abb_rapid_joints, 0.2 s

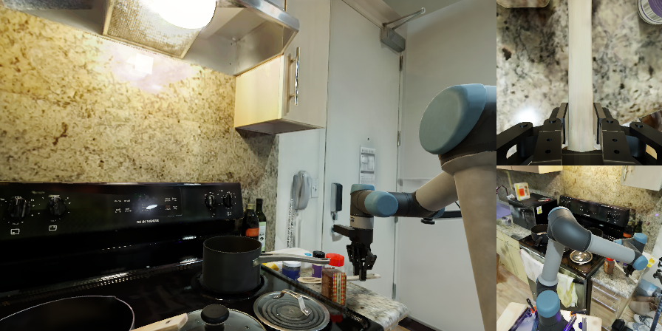R joints -218 -74 102 -116 -89 -103, 523 -233 63, -2 3 -100, 91 -41 -3, 22. Camera 61 598 400, 80 -59 2, -59 -80 4
MoveAbsJ [-217.9,-73.8,102.0,-116.2,-89.3,-103.4], vmax, fine, tool0;
g_MoveTo 22.3;

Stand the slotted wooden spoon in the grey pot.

MoveAbsJ [-215.0,-83.3,94.8,-97.5,-92.4,-83.8], vmax, fine, tool0;
g_MoveTo 0.0;
